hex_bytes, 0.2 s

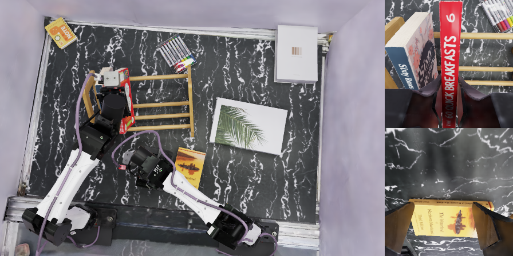R -118 1163 -5, -27 96 4, 21 2 98, 87. L -237 1004 228, -3 63 78, 100 -1 5, 17. Camera 1231, 0 99 13, 100 0 0

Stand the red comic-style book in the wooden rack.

7A17F788C7E98137EC0F17567B48258128CB80DFFF
